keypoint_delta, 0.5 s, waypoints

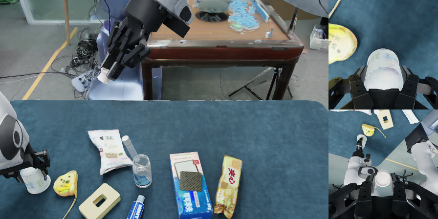R -112 287 442, -58 74 -34, 50 0 -87, 27. L -427 691 444, -1 100 -1, -94 -1 -34, 60. Camera 747, -1 68 73, 100 1 0

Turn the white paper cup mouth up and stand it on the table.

R502500505510500483482500529 L500490500504500502496500498
